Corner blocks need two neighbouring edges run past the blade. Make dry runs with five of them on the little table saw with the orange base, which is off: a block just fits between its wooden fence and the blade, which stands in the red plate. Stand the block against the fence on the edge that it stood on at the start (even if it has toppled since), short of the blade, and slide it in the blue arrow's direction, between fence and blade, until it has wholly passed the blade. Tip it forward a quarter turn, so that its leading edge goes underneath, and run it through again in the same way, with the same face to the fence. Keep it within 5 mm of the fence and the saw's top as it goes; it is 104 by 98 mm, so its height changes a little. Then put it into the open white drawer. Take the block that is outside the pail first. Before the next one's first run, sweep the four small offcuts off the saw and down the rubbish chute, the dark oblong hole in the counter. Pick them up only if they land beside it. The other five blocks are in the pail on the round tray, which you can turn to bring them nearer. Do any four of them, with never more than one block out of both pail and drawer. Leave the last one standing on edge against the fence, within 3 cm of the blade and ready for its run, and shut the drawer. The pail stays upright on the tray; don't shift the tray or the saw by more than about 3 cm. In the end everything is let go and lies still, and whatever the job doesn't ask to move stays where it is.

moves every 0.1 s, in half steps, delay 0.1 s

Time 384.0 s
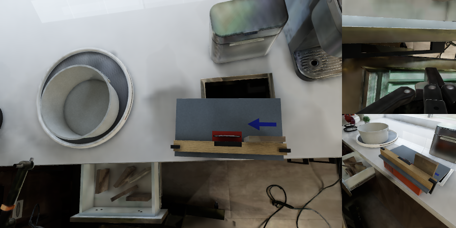C576 R387714169548586518587450503000e436577121

R503556486500502506500
R503552497
R502548501
R502542501
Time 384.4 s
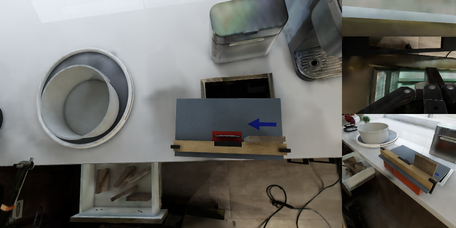C576 R386720167547586520588452502000e433577125

R500538500
R498534499
R496532499
R496530499
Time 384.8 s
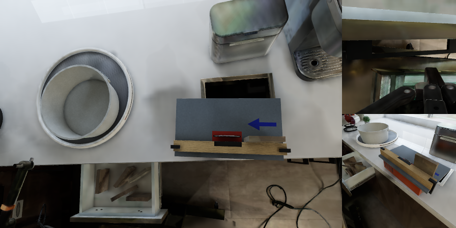C576 R387724168547586519587452502000e429577131

R497524497
R497518497
R499512497
R499510497
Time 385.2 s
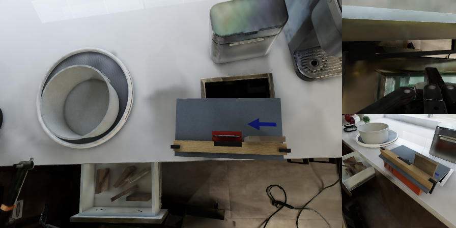C576 R386726168547586518587452502000e427577135

R501508498
R501508498
R504508500
R507508499
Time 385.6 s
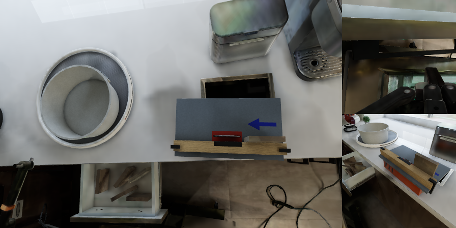C576 R385726167546587518588453502000e427577135

R509506499
R506504500
R504500501
hold
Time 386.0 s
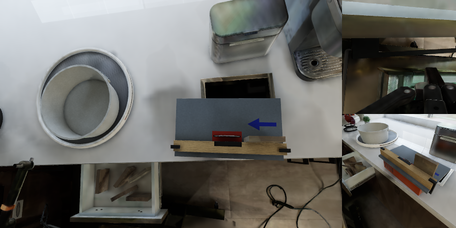C576 R386728167546587518588453502000e427577135

hold
hold
hold
hold
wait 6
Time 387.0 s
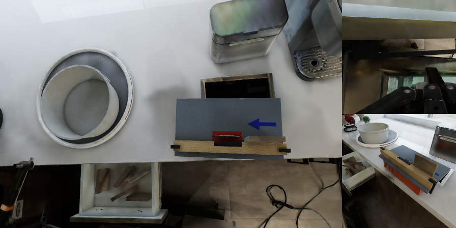C576 R386727167546587519588453502000e427577136

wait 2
R501518503
R500534504
R499552508
R499564504
R493558506491504501500
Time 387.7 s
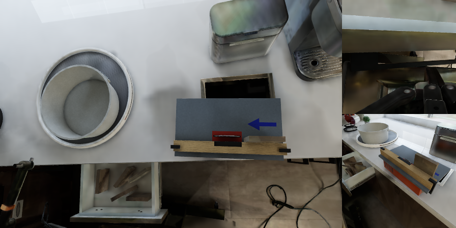C576 R387731171546586523588453502000e425577142

R488546513491504501500
R483530521493504501500
R480518529495504502500
R481512542499502502500
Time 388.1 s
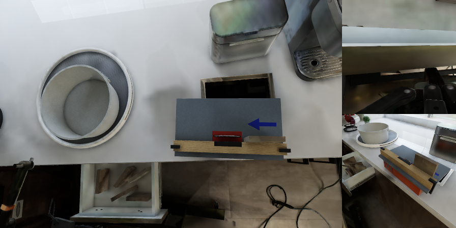C576 R388736174546586520588453503000e422579153

R481508557506498502500
R482504577510496502500
R484502588513494501500
R482502592514494502500
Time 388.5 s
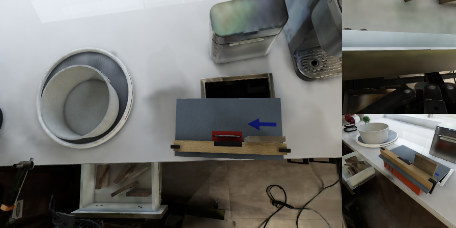C576 R388736180545586524588453503000e422580156

R483502595514494502500
R483502595515494500500
R483500595515494500500
R483500597517494500500
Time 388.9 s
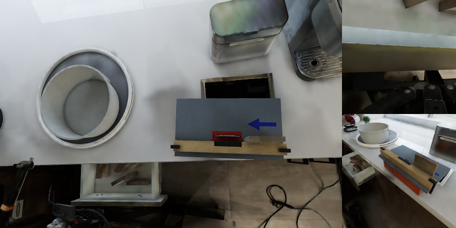C576 R387736193543585532589454504000e422581161

R483500597518494499500
R483500597518496499500
R482500598518496499500
R484500599518496499500
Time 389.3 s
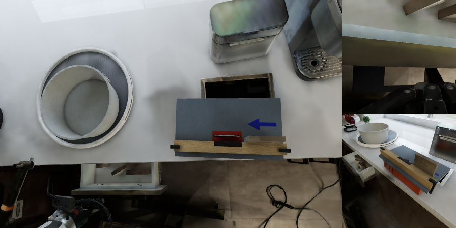C576 R387736205541582540589454504000e422583165

R485502602518494499500
R485502602517494500500
R485502602517494500500
R486502600517494500500
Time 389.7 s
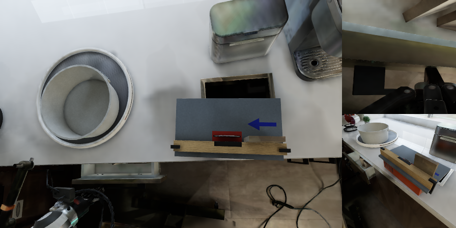C576 R386736215539579547589454504000e422585169

R485502595518496499500
R486502576515498500500
R487504564512498498500
R488506556509500499500
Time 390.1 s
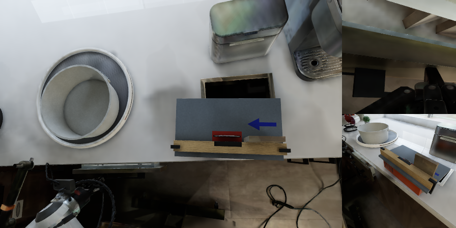C576 R386736227538576553588453504000e422586173

R491506550506500500500
R491506550
R489506548
R490506546
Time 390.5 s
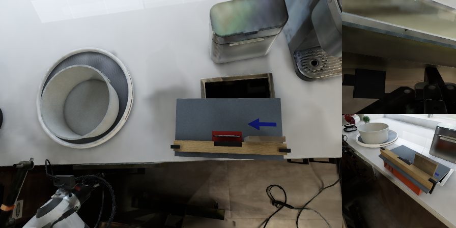C576 R385736231537575554589454503000e422587175

R490506541
R490506541
R490506541
R490506541
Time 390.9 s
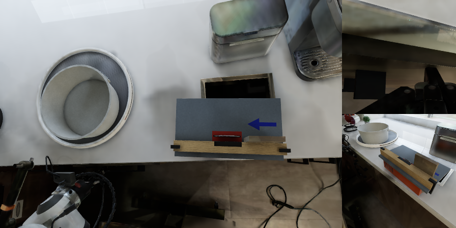C576 R385736233537575554589454502000e422588176

R492506536
R492506531
R491506527
R492506525
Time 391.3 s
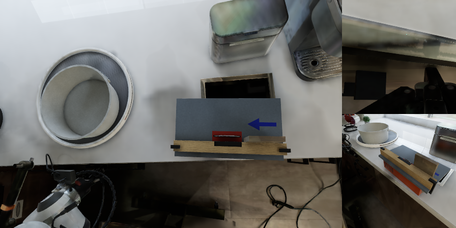C576 R385736235537575555589454502000e422588177

R491506522
R494506521
R495506517
R496506509
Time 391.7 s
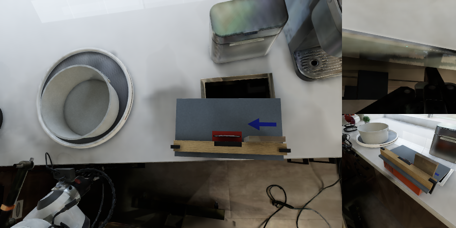C576 R384736237537575555589454502000e422589178

R498502510
R499500508
R501498509
R501496509
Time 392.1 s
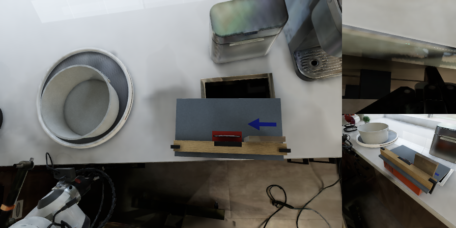C576 R384737237537575555589454503000e422590179

R501496509
R501496509
R501496509
R501496509
R501496509
R504490495
R506484479
R513472456501500498514
R521458433
R532442420499502497515
R544432412496504499507
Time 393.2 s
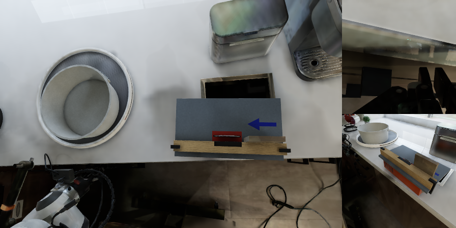C576 R384734234537575555589454503014e422587175

R549428421494504498518
R550430430494504500514
R551434438493504501525
R550440440493506501517
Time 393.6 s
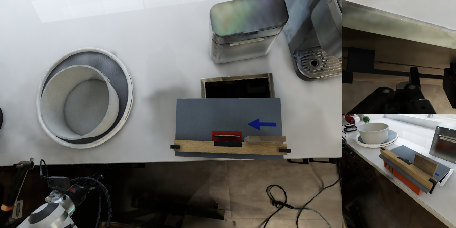C576 R387725228539576552588452503033e425581163

R549442442493506501528
R549444442493506501521
R539460451495504502513
R532476459
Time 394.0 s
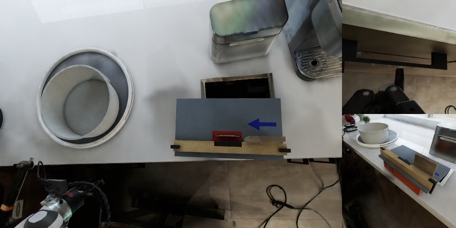C576 R391717224541577549588452502060e429578151

R526492463
R521502463
R519506464
R516504472
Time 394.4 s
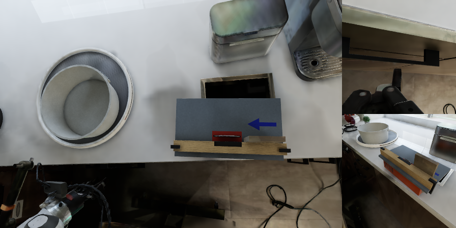C576 R393716222541578548588452502060e430577146

R511500483
R506498491
hold
hold
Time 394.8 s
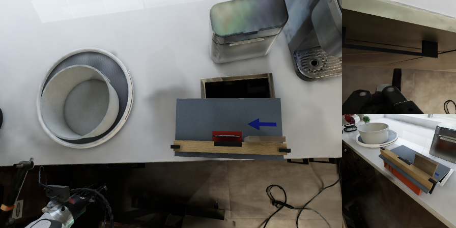C576 R395716219540578548588453502060e431576142

hold
R497502501
R497504501
R497504501
R497502501
R497502501
R497502501
R497502501
R497502501
R497502501
R497502501
R497502501
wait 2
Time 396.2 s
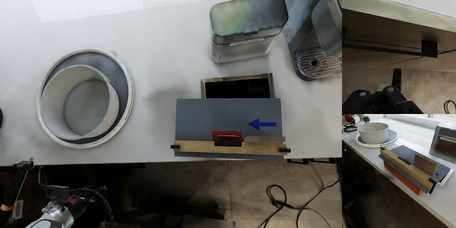C576 R394716219540578548588453502060e431576142

hold
hold
hold
hold
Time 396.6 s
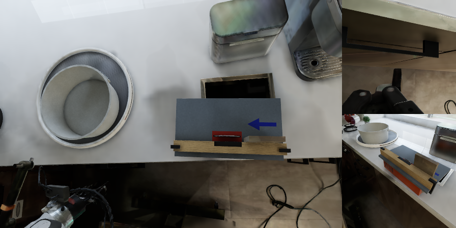C576 R394716219540578548588453502060e431576143

done
